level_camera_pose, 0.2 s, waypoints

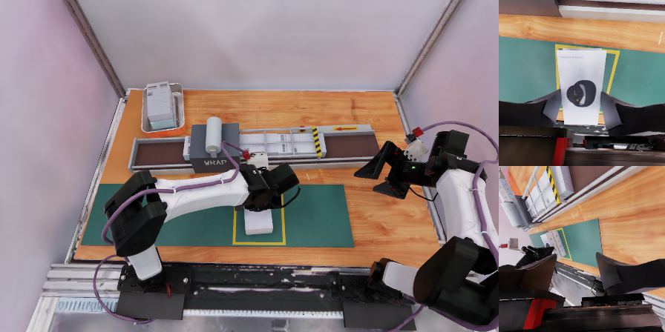R 320 698 361, -48 71 52, 74 64 -19, 85. L 8 781 333, -3 87 49, 100 -1 7, 79. Camera 855, -2 86 51, 100 2 0
R580675340452571552574564481085 L502695333497587549600499507079

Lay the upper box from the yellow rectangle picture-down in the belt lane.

R580674340452571552574564481086 L502689332508588547599490503067
